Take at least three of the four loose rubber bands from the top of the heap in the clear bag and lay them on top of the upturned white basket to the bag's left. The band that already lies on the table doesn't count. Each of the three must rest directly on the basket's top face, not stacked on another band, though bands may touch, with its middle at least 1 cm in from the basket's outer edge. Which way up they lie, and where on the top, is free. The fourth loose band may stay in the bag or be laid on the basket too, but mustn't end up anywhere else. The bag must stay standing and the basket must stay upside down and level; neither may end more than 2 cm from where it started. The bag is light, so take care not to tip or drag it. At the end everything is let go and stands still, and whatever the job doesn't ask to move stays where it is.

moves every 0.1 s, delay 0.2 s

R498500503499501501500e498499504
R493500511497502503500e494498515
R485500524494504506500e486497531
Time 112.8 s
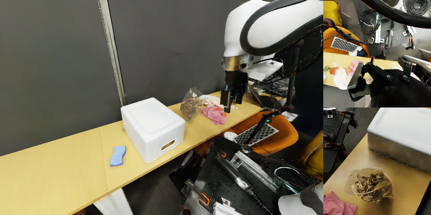C533 R578565349523597489419513442088e629458266

R477501542491508510500e476496550
R473504563489510512500e463498568
R475510583490512512500e450503581
R481516601492514509500e437511588
R488520614496514506500e427521589
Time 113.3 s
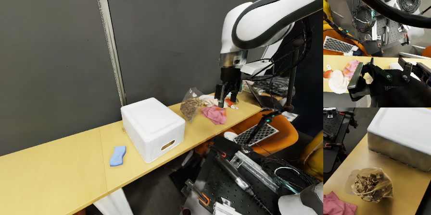C533 R574565359512597481414501449088e625458276

R494520622500512502500e422531586
R500516626505510499500e419539577
R503507626510507495500e417545566
R501499615514503492500e422548552
R496492598514499490500e431547540
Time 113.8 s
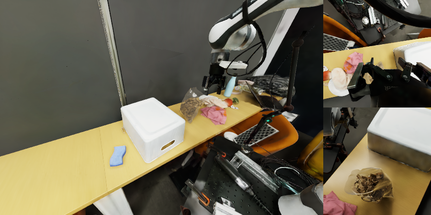C533 R573571396500597477407492465088e605464301

R492488578513497490500e443541529
R491488555509496492500e458532520
R494491534505497495500e473522513
R497493518502498497500
R499494509
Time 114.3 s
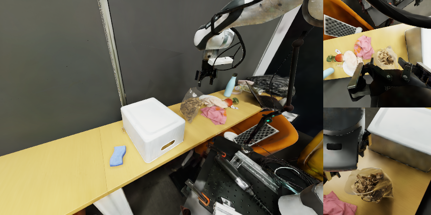C533 R573569425508599493406505467088e586476313

R499494505
R498494503
R498495503
R498496502
R499499502
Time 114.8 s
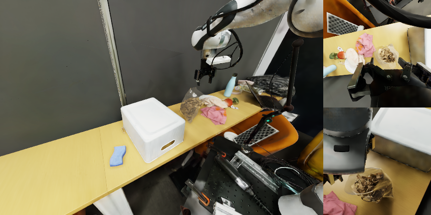C533 R573569428510599494406507466088e583478315

hold
hold
hold
hold
hold
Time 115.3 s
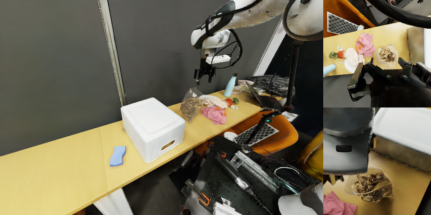C533 R572568429510599494407507465088e582479315

hold
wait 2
R501511501500501500460
R502524503500502500460
R504538505500503500460
R507549508501504500466
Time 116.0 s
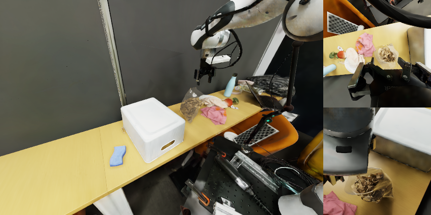C533 R572569429510599494406507466081e581480316

R507549509501504500476
R507551509501503500486
R506549509
R504536507
R502534505
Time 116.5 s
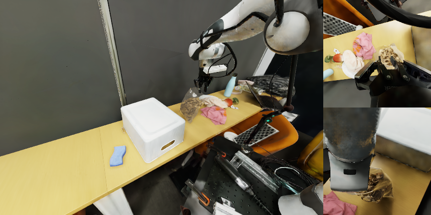C533 R574583430511599492405508469040e578485319

R501531504
R499526503
R500525501
R501523500
R501521500
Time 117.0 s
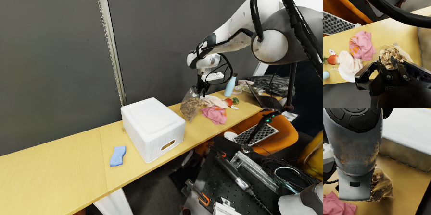C533 R574594432511599492405508470040e576490323

R501519500
R500516500
R501514500
R501514499
R501514499
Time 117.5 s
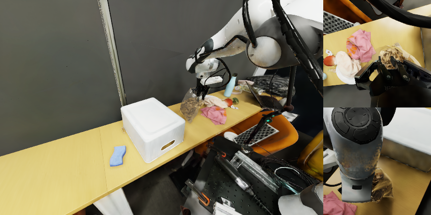C533 R574600432511599492405509470040e574492324

R502515499
R501512499
R501510500
R501507500
R501506500
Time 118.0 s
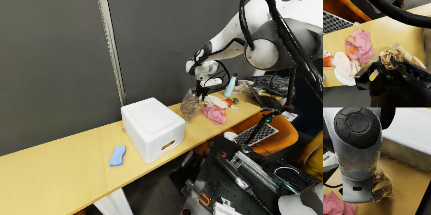C533 R574603431511599492405508470040e574493325

R501506500
R501506500
R501504499
R501502498
R500500497
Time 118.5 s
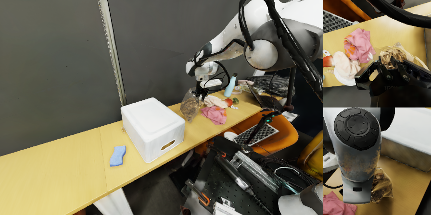C533 R575604432511599493405508470040e574494325

R499498497
R499498497
R499498497
R500498498
hold
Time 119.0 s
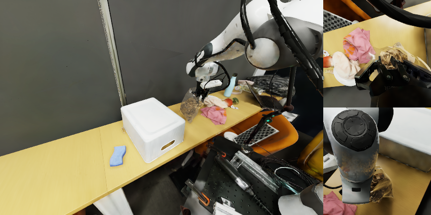C533 R575605432510599494405508470040e575493325

hold
hold
hold
hold
R500500500500500500460
R500500500500500500460
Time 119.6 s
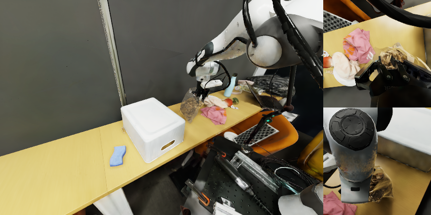C533 R575604431509599493405507470040e575493325

R500500500500500500463
R500500501500500500474
R500500501500500500479
R500499501500500500479
R500490501500500500479
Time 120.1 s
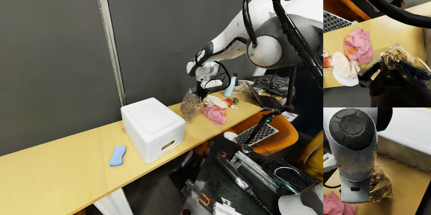C533 R575604431509599493405507470021e575492325

R500480501
R501464500
R502449499
R503437498
R502430498
R501429498
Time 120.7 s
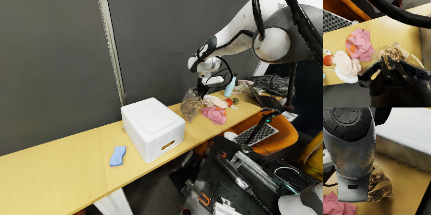C533 R574597432508600494405506470021e577489323

R501431498499502497490
R501452498499502496490
R501472498499503496490
R501488498499503496490
R502496499499503495490
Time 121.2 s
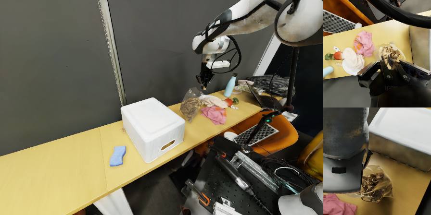C533 R574574432506600495405504468021e582481318

R502498499499502495490
R502497500499502495490
R501497501500502495490
R501498503500501496490
R501499503
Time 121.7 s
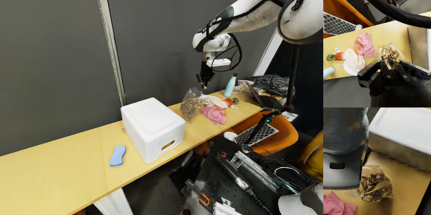C533 R574572431507600493405505469021e582481318

R501501503
R502501503
R501501501
hold
hold
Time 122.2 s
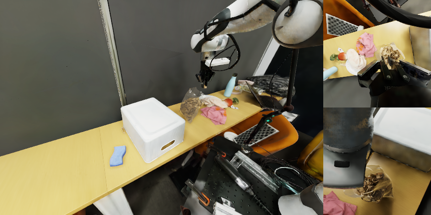C533 R575572431511599494405508470021e581482318

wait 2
R486499496
R471499492
R458499489
R449500487501500502490
R447501486
R461501490
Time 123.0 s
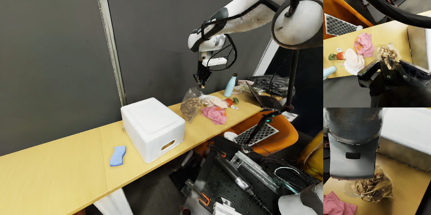C533 R568572430511599494405508470021e579482317

R462501491
R462501491501501502490
R456502490501501503490
R462502491500501503490
R459503491500501503490
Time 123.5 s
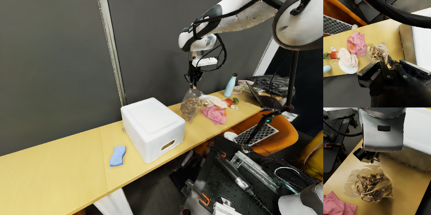C533 R553571425510599495405508469021e576483314

R457503491501501504490
R452503490501502504490
R460503492501501504490
R458503492501501504490
R456503491501501504490
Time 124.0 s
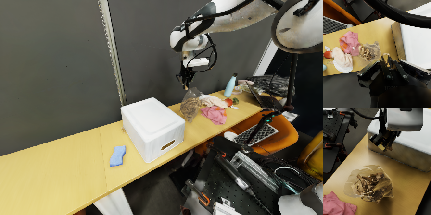C533 R539571421509600496405507470021e573484312

R450503490501501505490
R458503492501501504490
R457503492501501504490
R456504492501501504490
R451504491501501504490
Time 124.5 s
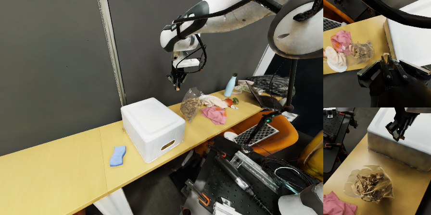C533 R524571417506600498405505470021e570486310

R459504493500501504490
R458508492500501503490
R457512492500502504490
R452515491500502504490
R460513493500501503490
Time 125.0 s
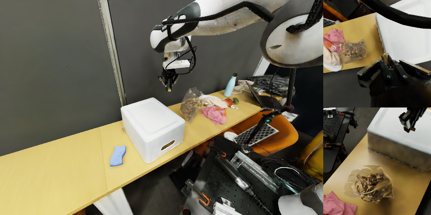C533 R510571414504600499405504470021e566489310

R462519494
R463525494500501503490
R460531493500501503490
R468526496500501503490
R471531499501501503490
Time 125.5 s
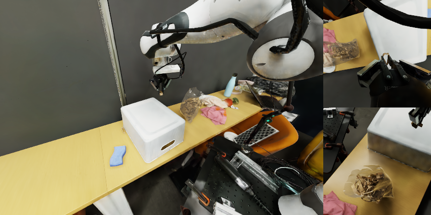C533 R498577410503600499405503470021e561495310

R474533501501501504490
R476533501501501504490
R479532501501501504490
R482528502501501504490
R485523503500501504490
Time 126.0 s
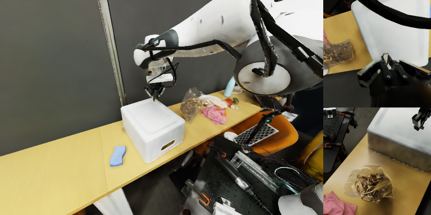C533 R490588408503600500405503470021e557501311

R487519503500501504490
R488514504500502504490
R488512504500502504490
R489512504500502504490
R489512504500501505490
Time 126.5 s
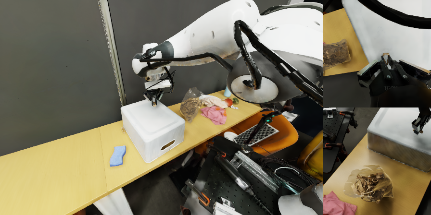C533 R488596407504600500405504470021e555505312

R489513504500501505490
R490512503500501505490
R491509503500501504490
R491506503500501504490
R491504503500501504490
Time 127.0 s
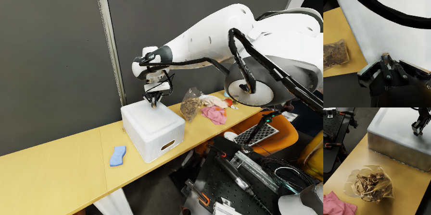C533 R487599407504600500405504470021e555507312

R491503503500501504490
R491503503500501504490
R492503503500501504490
R493503503500501504490
R496502503
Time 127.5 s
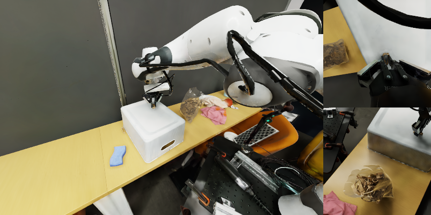C533 R487600407503600500405503470021e555508313

R498501501
hold
hold
R499499499500499500516
R500499499500499500516
